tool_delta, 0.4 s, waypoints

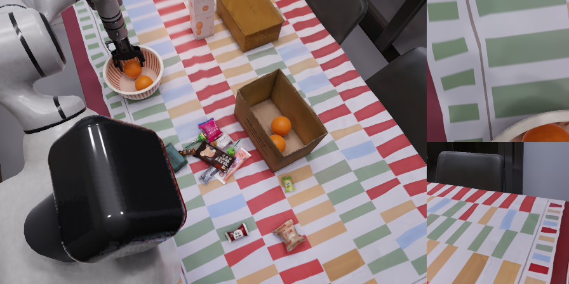R 308 679 -205, 55 57 61, 73 2 -68, 62. L -272 771 605, 0 100 0, 96 0 27, 61. Camera 829, 0 92 39, 100 0 0

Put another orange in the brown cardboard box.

L500501519500500500501
